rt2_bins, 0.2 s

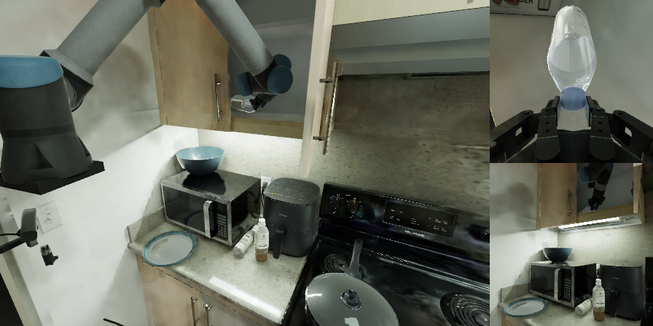R 729 -271 706, 72 45 -53, 66 -68 32, 30. Camera -307 -546 789, 90 30 -32, 32 -95 0

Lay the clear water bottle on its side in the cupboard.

0 128 128 128 128 128 128 255
